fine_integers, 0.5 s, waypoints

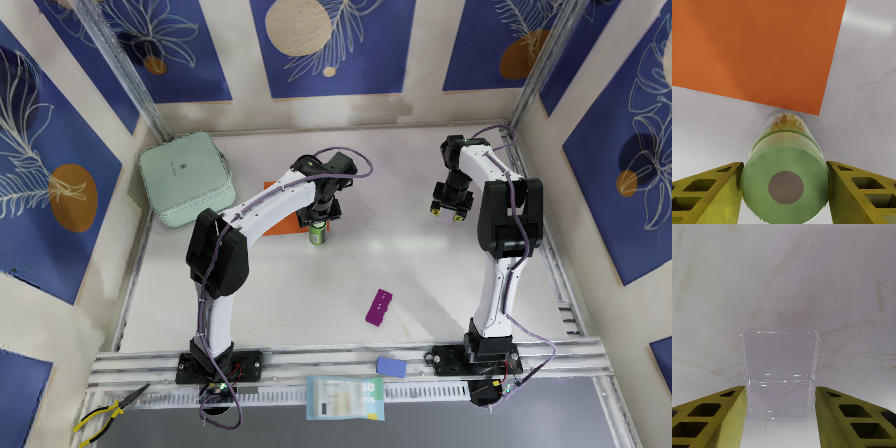R 381 -296 34, -9 0 -100, -40 -92 3, 38. L 347 65 105, 26 12 -96, 25 -97 -5, 46. Camera -161 -7 925, 51 2 -86, -2 -100 -4
38050,-29557,3435,30573,-6394,-1329,3832,34696,6451,10509,-30002,-3736,-4161,4581

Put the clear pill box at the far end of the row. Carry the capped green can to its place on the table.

32225,-24678,5237,31187,-3359,-224,0,30621,14927,12716,-27943,-10424,-4674,0
